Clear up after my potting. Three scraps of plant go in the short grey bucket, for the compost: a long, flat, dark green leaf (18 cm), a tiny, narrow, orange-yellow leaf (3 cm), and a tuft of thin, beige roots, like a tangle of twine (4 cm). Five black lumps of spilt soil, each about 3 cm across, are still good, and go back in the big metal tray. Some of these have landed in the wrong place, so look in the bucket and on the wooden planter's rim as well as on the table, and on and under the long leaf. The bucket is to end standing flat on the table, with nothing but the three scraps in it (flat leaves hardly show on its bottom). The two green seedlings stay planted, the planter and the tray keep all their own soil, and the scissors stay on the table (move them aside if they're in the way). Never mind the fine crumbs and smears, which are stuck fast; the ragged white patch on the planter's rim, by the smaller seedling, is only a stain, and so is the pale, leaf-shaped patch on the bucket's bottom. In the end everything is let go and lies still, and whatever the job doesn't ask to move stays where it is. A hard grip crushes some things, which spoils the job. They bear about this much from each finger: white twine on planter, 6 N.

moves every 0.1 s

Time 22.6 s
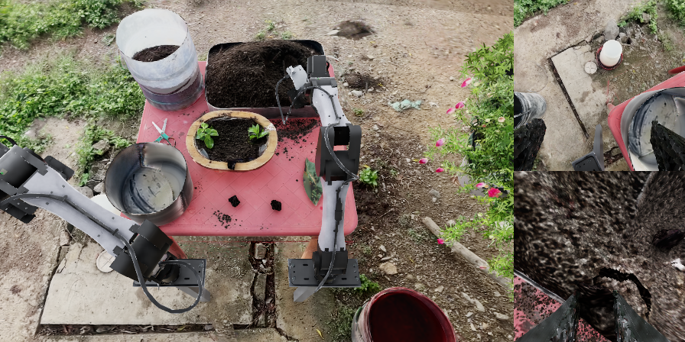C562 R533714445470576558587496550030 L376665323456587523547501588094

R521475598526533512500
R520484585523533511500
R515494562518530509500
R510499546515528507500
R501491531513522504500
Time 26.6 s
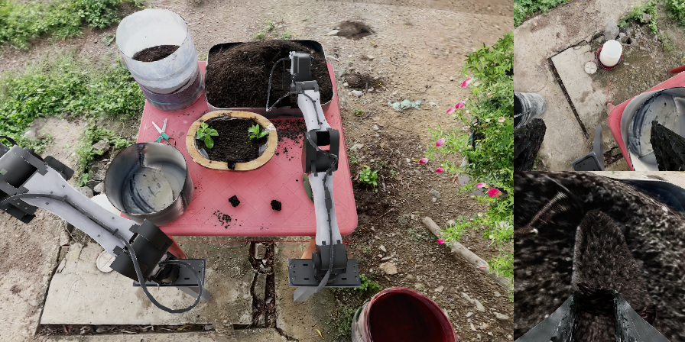C562 R535720474493556583600500508030 L376665323456587523547501588094

hold
R499501500500499500518
R500501500500500500518
R499501500500500500511
hold
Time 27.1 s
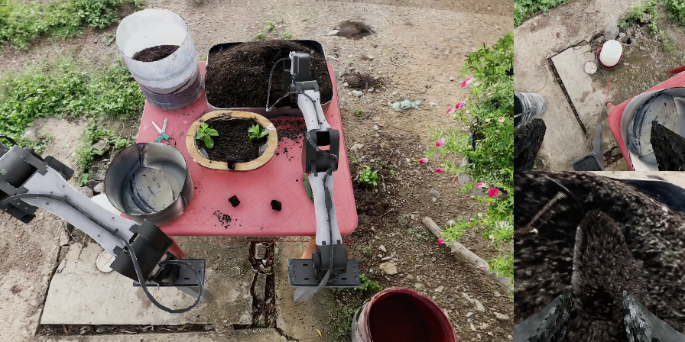C562 R535720474493556583600500508047 L376665323456587523547501588094

hold
hold
R498490495
R495478489499499501500
R489461476498499501500
R483443466499499502500
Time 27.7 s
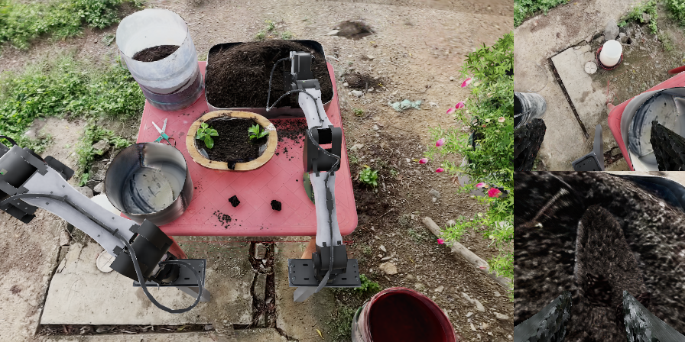C562 R534716470493559580600500508047 L376665323456587523547501588094

R471445448497499502500
R463454437495499502500
R458475427491499501500
R460491424488500500500
R465503421485502500500
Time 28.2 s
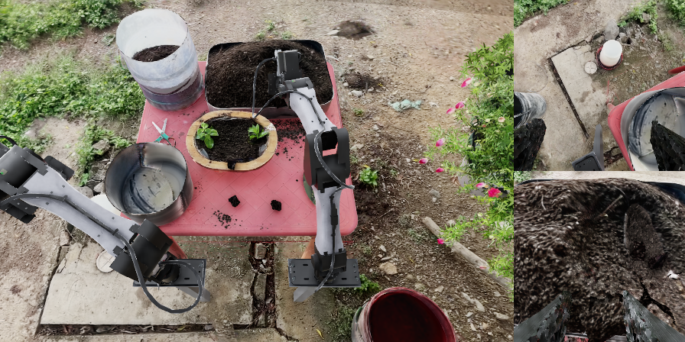C562 R517698443486565575599504515047 L376665323456587523547501588094

R468506419484503499500
R470504418483504498500
R470502416484504498500
R471502415483504498500
R473505414482505497500
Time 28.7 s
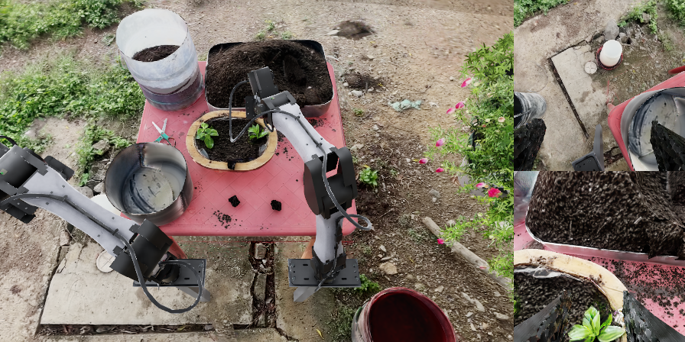C562 R499693410482576563598508517047 L376665323456587523547501588094

R475506414482505496500
R476509413481505495500
R479513415481506494500
R482515419482506494500
R490523434484507493500
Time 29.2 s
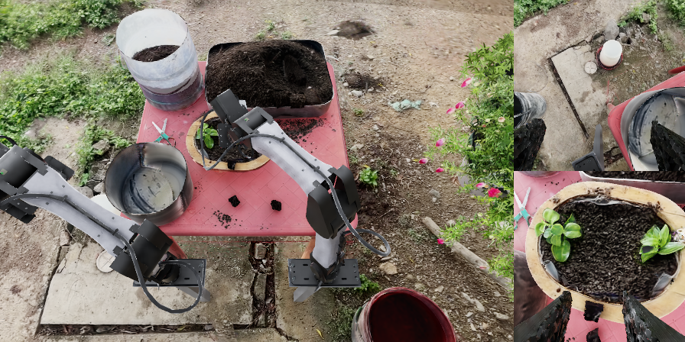C562 R481691378479585548597513518047 L376665323456587523547501588094

R497528448486507493500
R505528468490507493500
R509524482493506493500
R510516492496505494500
R509510495498504495500
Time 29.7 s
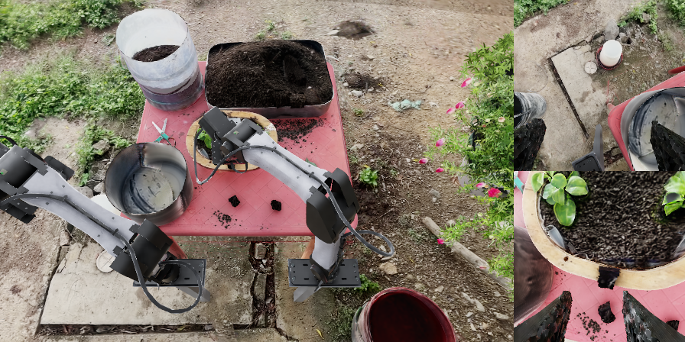C562 R479697368482590540598514514047 L376665323456587523547501588094

R508509496498503495500
R508509496499502494500
R508508496499502494500
R508508496499502494500
R507508497499502495500
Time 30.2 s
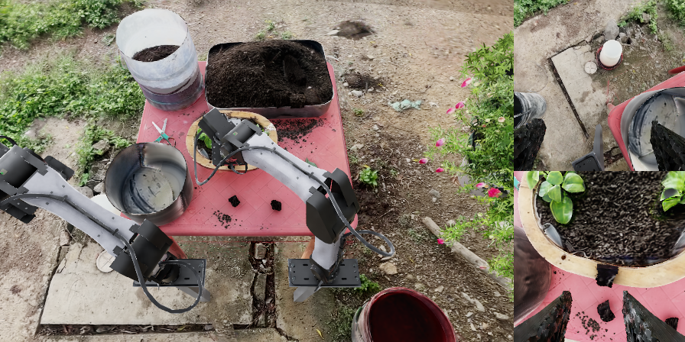C562 R480697368484590540599512512047 L376665323456587523547501588094

R506507498499501496500
R504505499499501497500
R502503500
R500502500
R499502501
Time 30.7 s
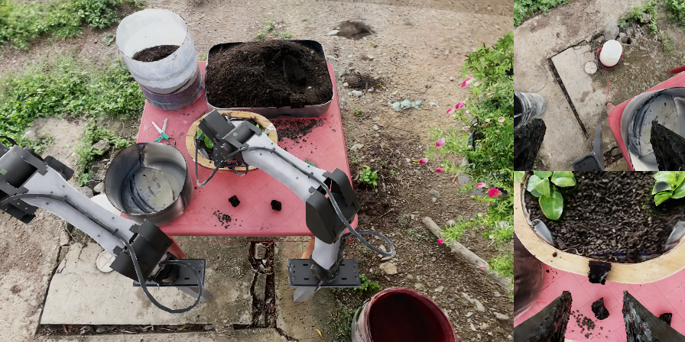C562 R482698367487591539599509511047 L376665323456587523547501588094

R498501501
R498501501
R498501501
R498501501
R498501501
R498501501
R498501501
R498501501
R498501501
R498499501
R499498501
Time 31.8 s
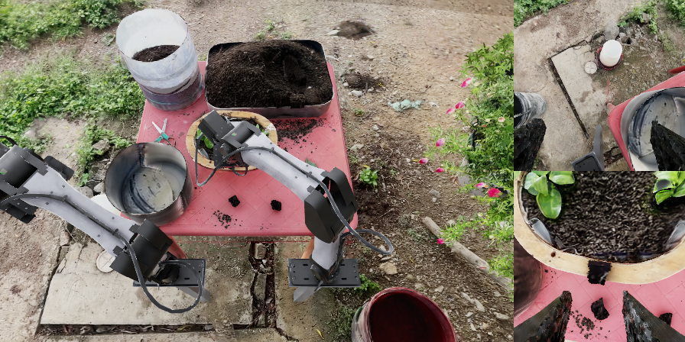C562 R481699367488591539599508511047 L376665323456587523547501588094

R499498501
R499498500
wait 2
R499506502499500499500
R498512504497500497500
R498525506495501494500
R499535508493501492500
R502538507492502491500
R502535506493502492500
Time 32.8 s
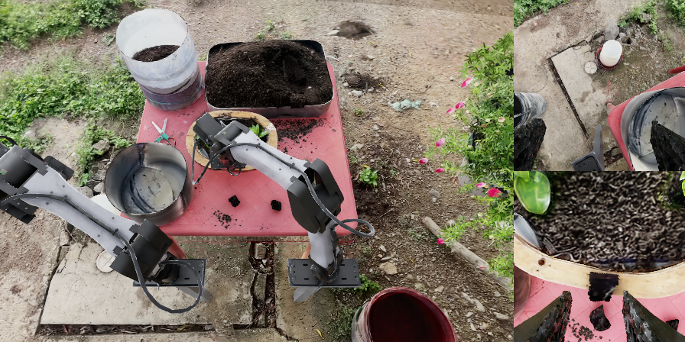C562 R479709369495594533599502510047 L376665323456587523547501588094

R503524504495501495500
R504516503497501497500
R505508503
R505507502
R505507502499501499495
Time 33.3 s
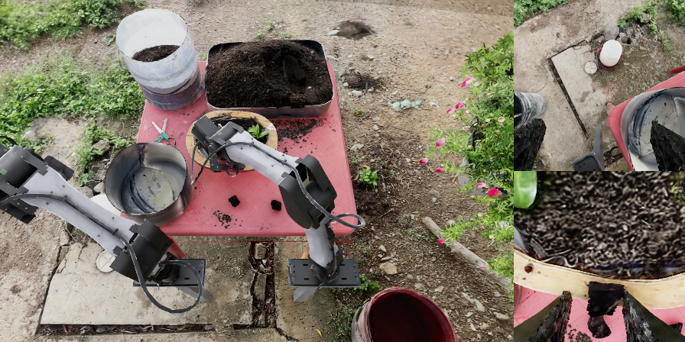C562 R479714370497595530599499510046 L376665323456587523547501588094

R505507502499501499495
R505507502499501499494
R505507502499501499494
R505507501499501499494
R504506500499501499494
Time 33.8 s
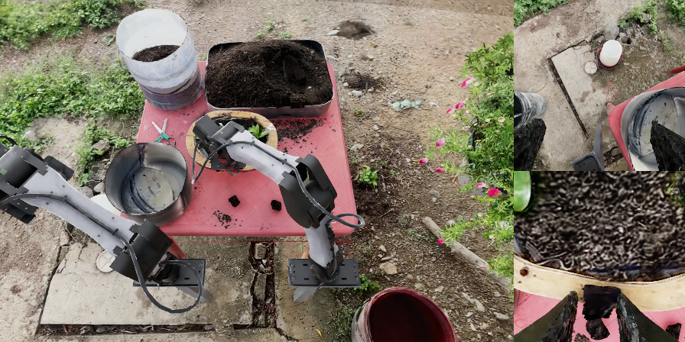C562 R480714370498595530600499509035 L376665323456587523547501588094

R502505499499500499494
R501504499499500499494
R500502500499500500494
R500501500500500500494
R500500500500500500494
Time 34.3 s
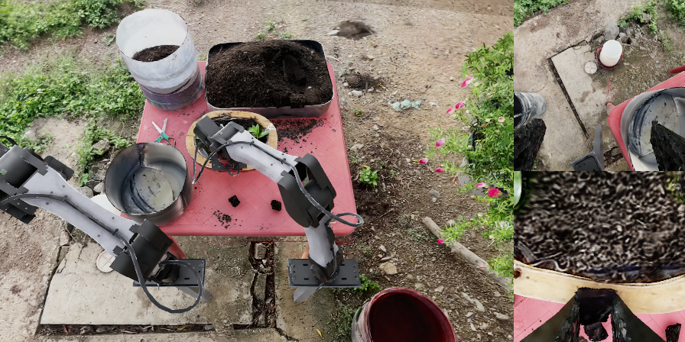C562 R480715370499596529600498509025 L376665323456587523547501588094

R500500499500500500494
R500499499500500500495
R500499499500500500495
R500499499500500500507
hold
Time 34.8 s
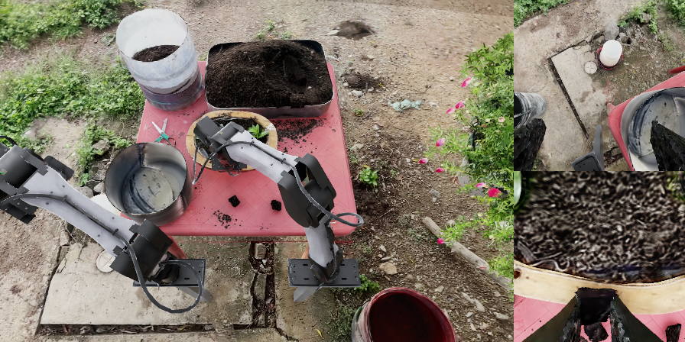C562 R480715370499596529600498509024 L376665323456587523547501588094

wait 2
R503487504501500500500
R507475509503500500500
R513452519506501501500
R519430529510501501500
R527421537512501501500
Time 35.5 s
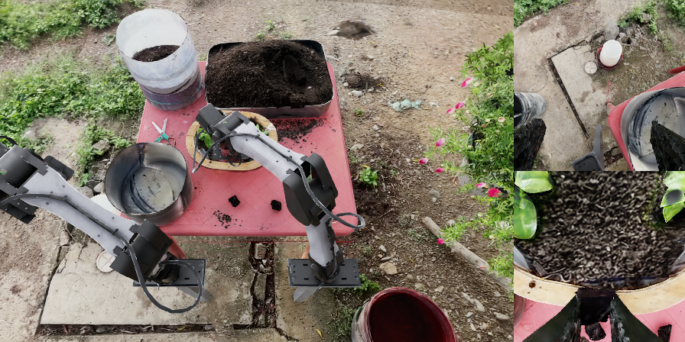C562 R482705377497594534600501506024 L376665323456587523547501588094

R535423540513500499500
R546446546513500497500
R551467552513499496500
R555489560513498496500
R552497570516498498500
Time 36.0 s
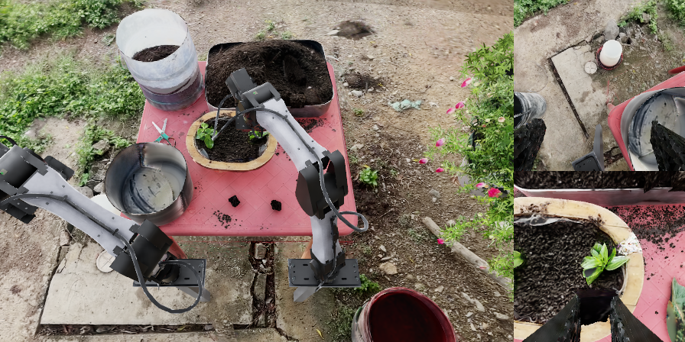C562 R502694397501590544600499500024 L376665323456587523547501588094

R549503576517497499500
R544505580518496500500
R539509584518494501500
R537515584517494501500
R537514585518494502500
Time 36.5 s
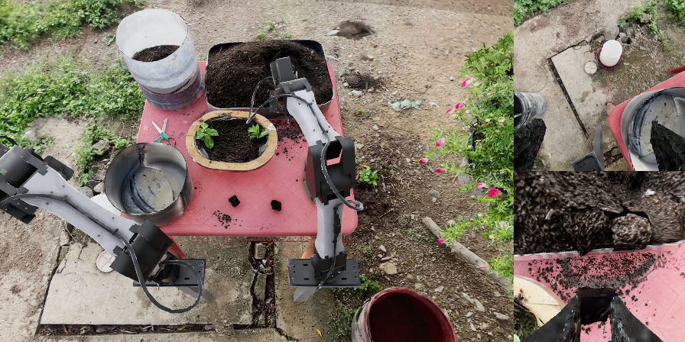C562 R526703423505583555600497496024 L376665323456587523547501588094

R536507587519494502500
R536496591522494503500
R536491592524494503500
R535494586523494502500
R534500580521495501500
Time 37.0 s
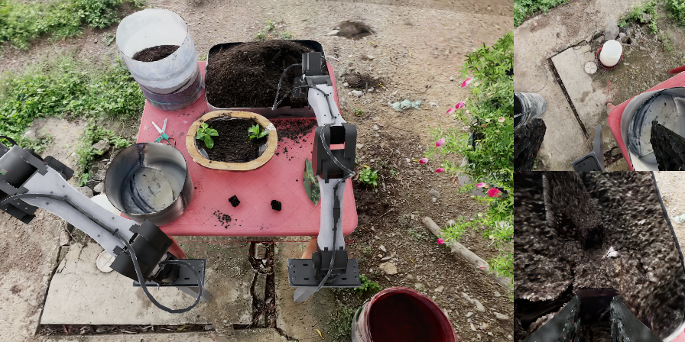C562 R547713453506574568600499493024 L376665323456587523547501588094

R525506565518495501500
R517508552516494501500
R505502534513494501500
R499492526513494500500
R494485519511495500500
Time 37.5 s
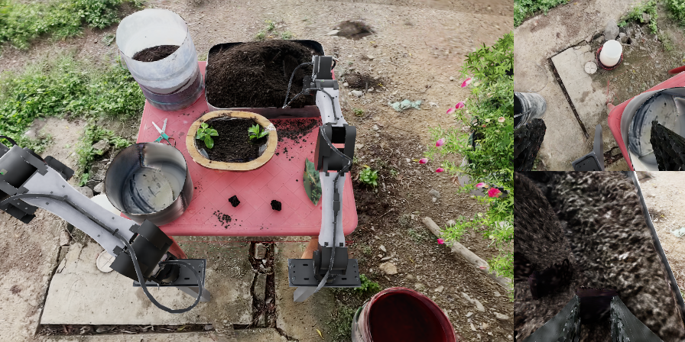C562 R555722465505567574600500494024 L376665323456587523547501588094

R495484516510495500500
R495486514508496500500
R495487513508496500500
R495487512508496500500
R495486512508496500500
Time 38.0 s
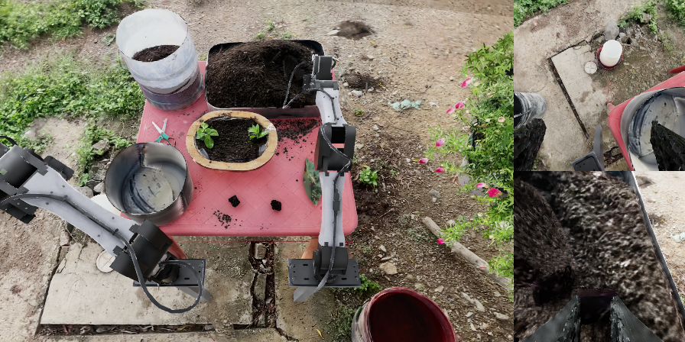C562 R555721467504565576600500495024 L376665323456587523547501588094

R496487510506496500500
R497491507504497500500
R499494504
R500498501
hold
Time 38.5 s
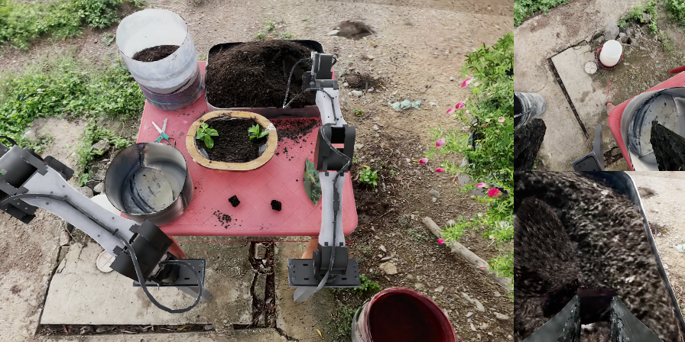C562 R554719469501561579600500499024 L376665323456587523547501588094

hold
hold
R501500500500501500518
R501500500500501500518
R501500500500501500511
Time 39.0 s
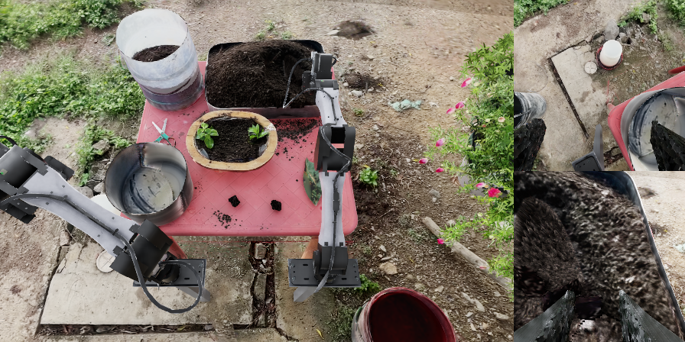C562 R554719469501561579600500499041 L376665323456587523547501588094

hold
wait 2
R500489494500498499500
R498478488499494497500
R494464473498488495500
R490448459498482493500
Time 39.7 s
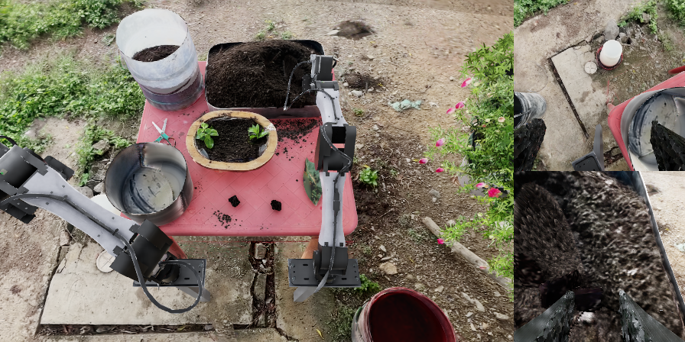C562 R553720466499565576600497504041 L376665323456587523547501588094

R484440440499477491500
R481441429501474490500
R476459418501472489500
R472475416502471490500
R471489414502470490500
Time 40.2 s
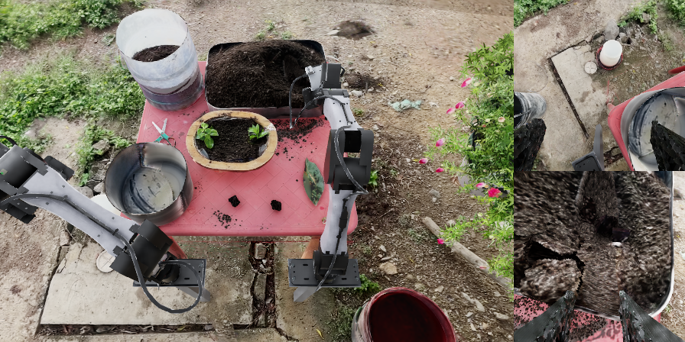C562 R548710437485571569594488532041 L376665323456587523547501588094

R469493413502469490500
R469492414503468490505
R467489413504468490505
R465490411503467490500
R465495409502467490500
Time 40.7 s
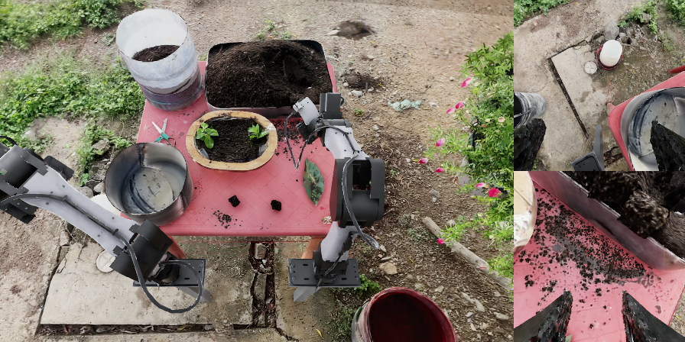C562 R538711405473574561576478561046 L376665323456587523547501588094

R467501405500468490500
R469509399496468489500
R471514395494469489500
R472516394492469489500
R475521396491471489500
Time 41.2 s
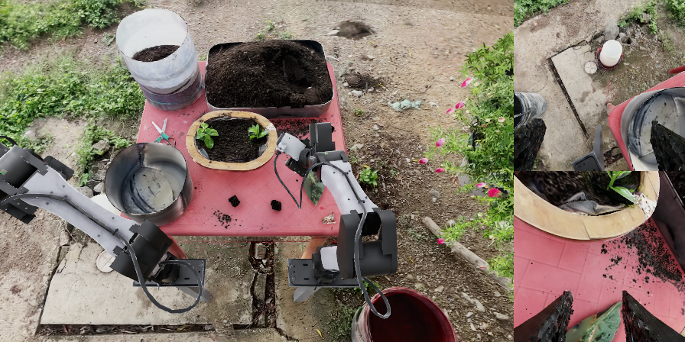C562 R526711373463578551545468583046 L376665323456587523547501588094

R479525400490473489500
R486532414490477490500
R494536428491482490505
R502533449492488491500
R505527463493492492500
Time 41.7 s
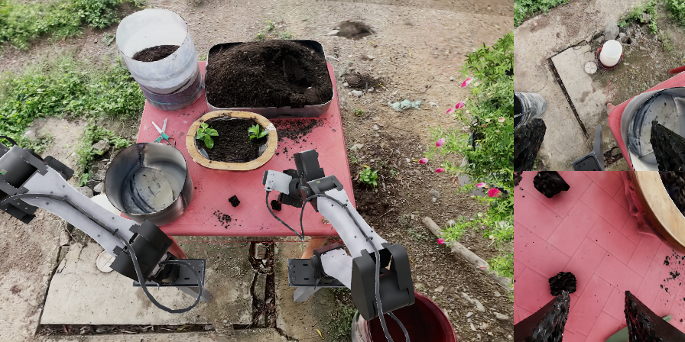C562 R518718350458583536520469593050 L376665323456587523547501588094

R507517475495496494500
R506513479495497496500
R506512480495498496500
R506512480495498497500
R506512480495498497500
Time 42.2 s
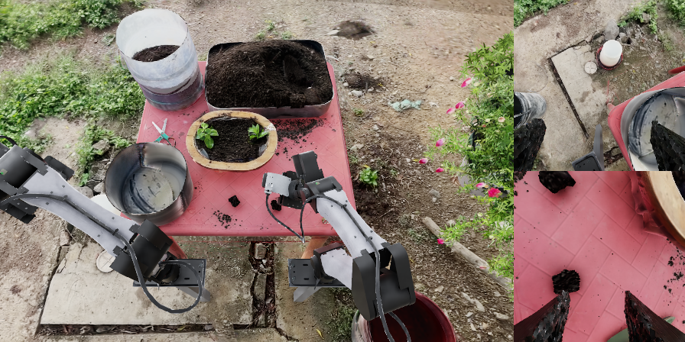C562 R518719349459584535518469593050 L376665323456587523547501588094

R506512480495498497500
R505509482495499497500
R504505488497499498500
R503503493
R502503496
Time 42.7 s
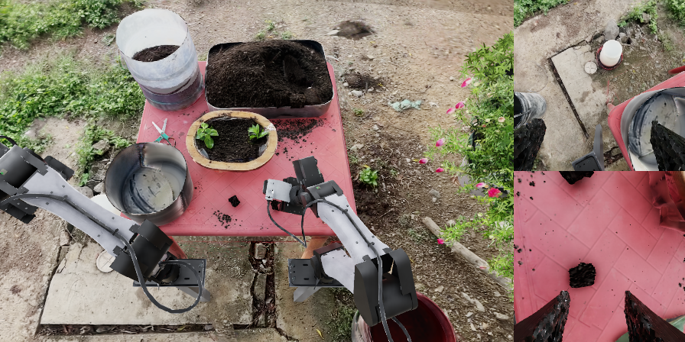C562 R519722345460586531515473595050 L376665323456587523547501588094

R501502499
hold
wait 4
R498506501496500498500
R496513501492499497500
R493524501485498493500
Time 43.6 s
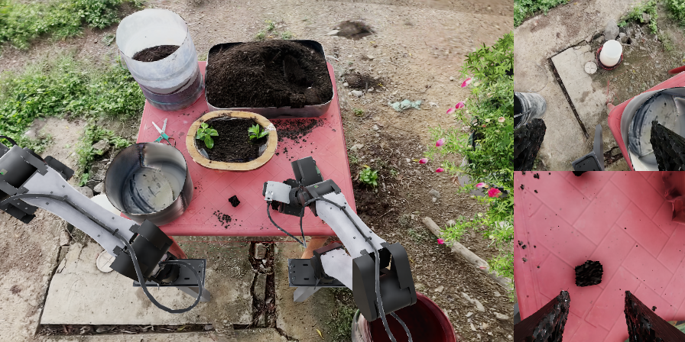C562 R520726343462589525514479597050 L376665323456587523547501588094

R490529503481497492500
R488525507483497493500
R489523507485498494500
R492516505490499496500
R493511505494499498500
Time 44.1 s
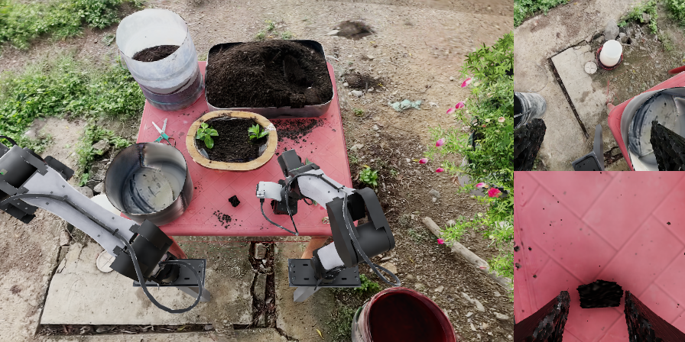C562 R517737343470595503509500600050 L376665323456587523547501588094

R495505505
R495501506
R495499507501500501495
R495498507501500501495
R495498507501500501494
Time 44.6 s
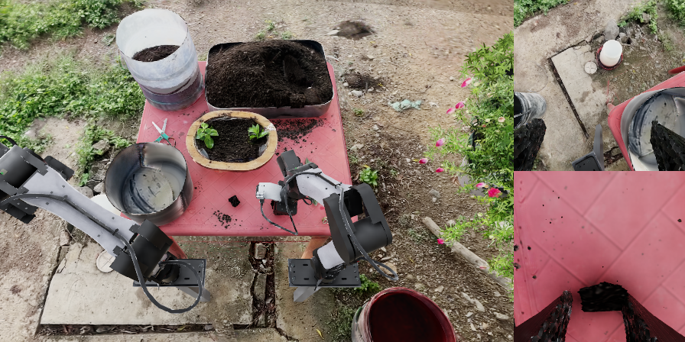C562 R517739343471596501509502600045 L376665323456587523547501588094

R495498506500500501494
R495498506500500501494
R495499505500500501494
R497499503500500501494
R498500501500500501494
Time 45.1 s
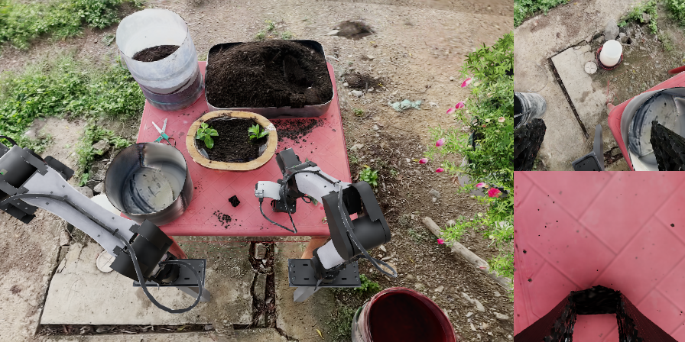C562 R517738344471596501509502600034 L376665323456587523547501588094

R498499501500500501494
R498499501500500501494
R499499501500500500494
R499500500500500500494
R499500500500500500495
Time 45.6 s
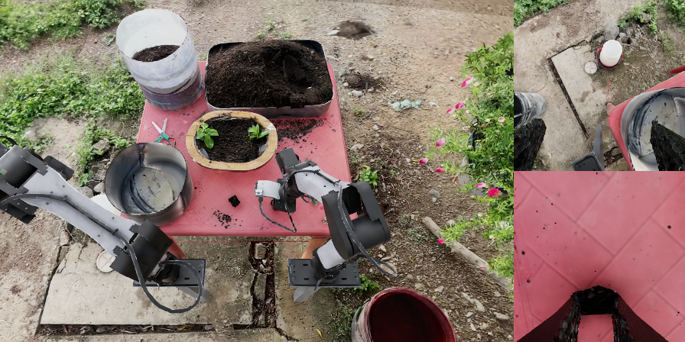C562 R516738345471596501509501600028 L376665323456587523547501588094

R500500499500500500495
R500500500500501500507
hold
hold
hold
R501488506500504501500
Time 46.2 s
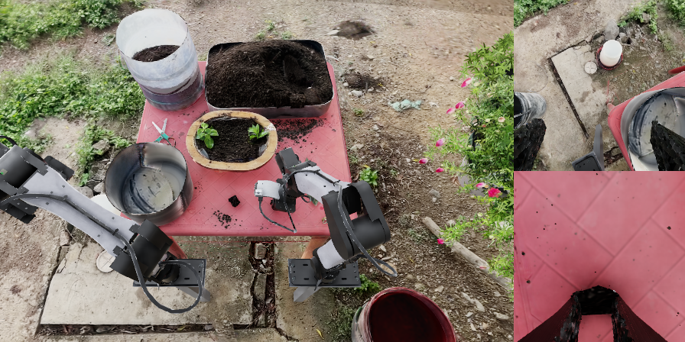C562 R516738345471596502509501600027 L376665323456587523547501588094

R502476512501507502500
R510452529503514504500
R519434539504519506500
R523420543504524507500
R520416538503524508500
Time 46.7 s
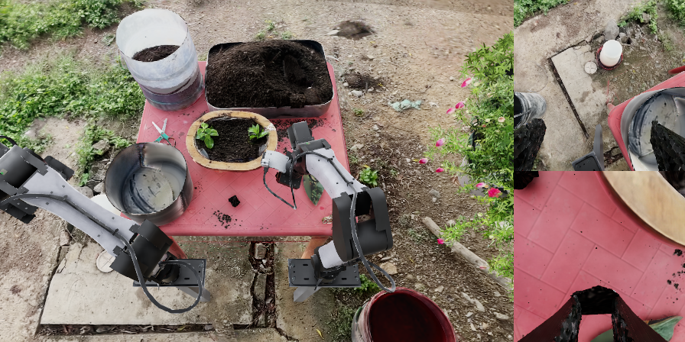C562 R520717364467593519529490595027 L376665323456587523547501588094

R516428536500524508500
R516440538499525508500
R517468551497526509500
R517493563496526509500
R517511574498526509500
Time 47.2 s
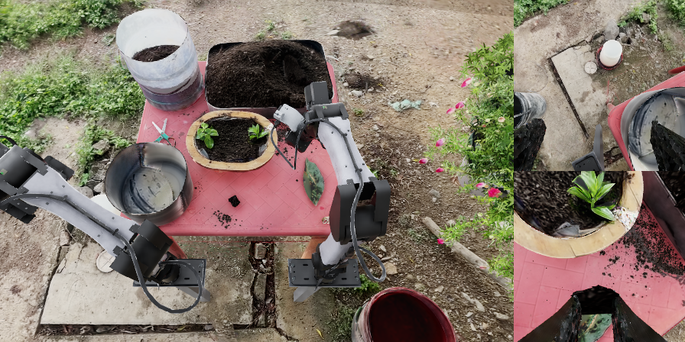C562 R527699386467589533557491581027 L376665323456587523547501588094

R515515585502527510500
R513510594508528510500
R513505600511529509500
R514504602512529508500
R516505601512530507500
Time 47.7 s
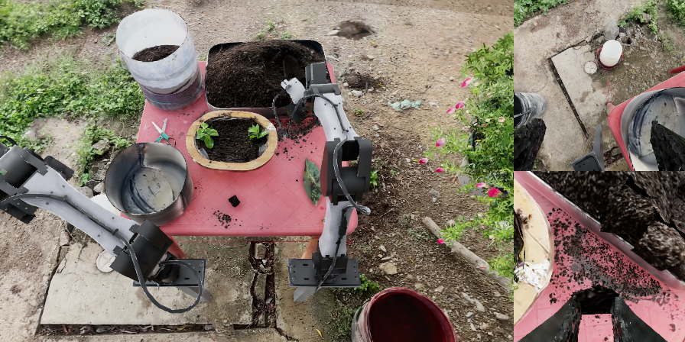C562 R530706420471584546580495559027 L376665323456587523547501588094

R518507599512531507500
R519509596511532507500
R518512590510532507500
R518514585510531506500
R515521563507528505500
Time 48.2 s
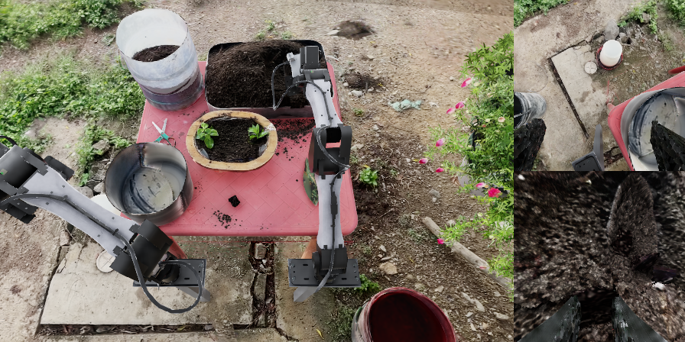C562 R533711457481573566596498530027 L376665323456587523547501588094

R513528543504525504500
R509530516499519502500
R503524505499514501500
R502514499499509499500
R503496503503506499500
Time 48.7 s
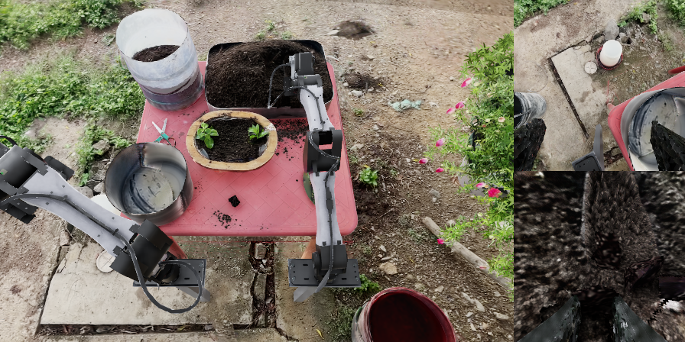C562 R534723463490573567599502513027 L376665323456587523547501588094

R503490502503504498500
R503490502503504498500
R503490502503503498500
R503490502503503498500
R502490502503502498500
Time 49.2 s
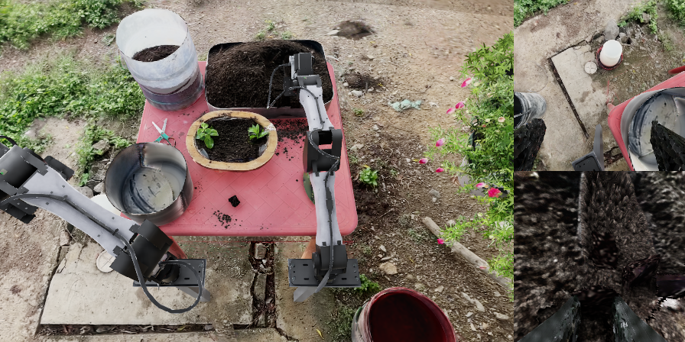C562 R535723463492573568599501510027 L376665323456587523547501588094

R501490502503501499500
R500491502
R500491502
R500491502
R500492502
R500492502
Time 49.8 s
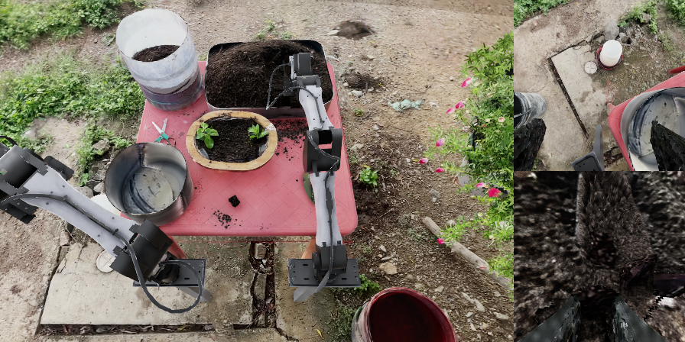C562 R535723463494573568600500509027 L376665323456587523547501588094

R500493502
R500494501
R501496501
hold
hold
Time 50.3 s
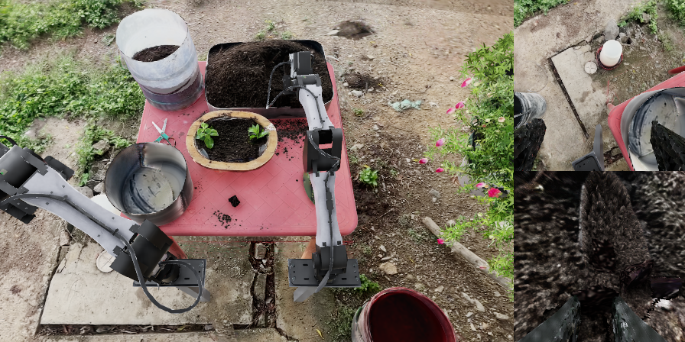C562 R534720463493572570600500510027 L376665323456587523547501588094

R501502500
R501502500
R501502500
R501502500
R502502500
R501502500
hold
R500502500499500500518
R500502500499500500518
R500501500499500500511
R500504499
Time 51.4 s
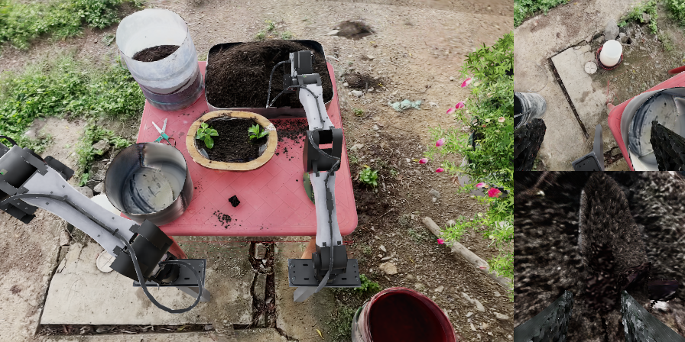C562 R535719464493570571600500509044 L376665323456587523547501588094

R500505499
R500509498
R498497492498499500500
R496492486497498500500
R492471474496495500500
